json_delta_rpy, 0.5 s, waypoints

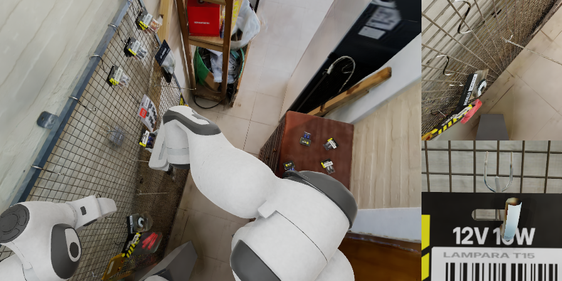R 507 -21 438, 56 71 -42, 79 -62 1, 40. L 321 233 501, -2 0 -100, 1 -100 0, 78. Camera 169 -118 1219, 29 -13 -95, -44 -90 -2

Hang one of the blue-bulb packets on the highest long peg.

{"right": {"position": {"x": 26.6, "y": 26.5, "z": -10.2}, "rotation": {"roll": 7.4, "pitch": -5.5, "yaw": -0.6}, "grip": 0.49}}
